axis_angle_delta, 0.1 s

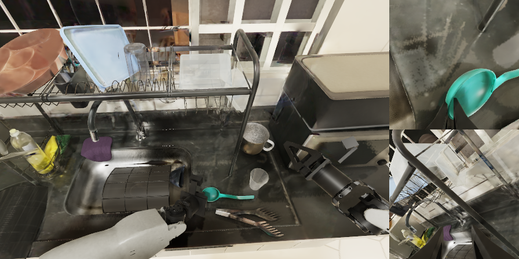R 465 -203 370, 85 53 0, 37 -60 -71, 29. L 470 24 41, 63 -45 -63, -42 -88 20, 6. Base. Head 0 49. Camera 158 59 786, 66 -1 -75, -1 -100 0

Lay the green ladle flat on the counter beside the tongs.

right position: 0.0 0.0 0.0; gripper: 3.0
left position: 0.0 0.0 0.0; gripper: 0.0
base: 0.0 0.0 0.0
